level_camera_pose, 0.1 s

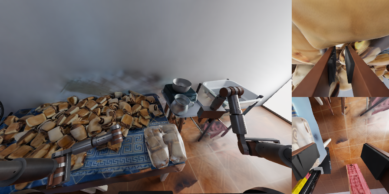R 453 601 444, 0 100 4, 100 0 -2, 72. L -300 743 401, -41 87 29, -58 0 -81, 13. Base. Camera 814, 0 63 77, 100 0 0
R613650361500600504600500498072 L425686350459587529442500419013 B500500500

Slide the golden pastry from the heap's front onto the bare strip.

L428689349459586530442500419012
